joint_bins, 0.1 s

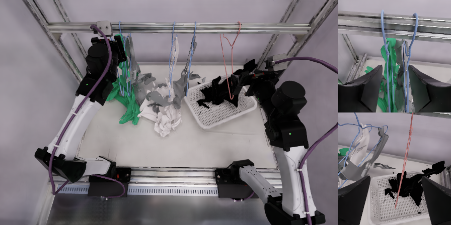R joints 9 47 75 -29 -4 0, 266 -251 458, 97 24 -1, 24 -97 -1, 88. L joints -22 74 87 -12 -29 -1, 400 236 468, 99 12 0, 12 -99 2, 45. Camera -178 4 957, 50 2 -87, 2 -100 -1

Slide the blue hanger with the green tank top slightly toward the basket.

128 128 128 128 128 128 255 130 128 128 128 130 128 130
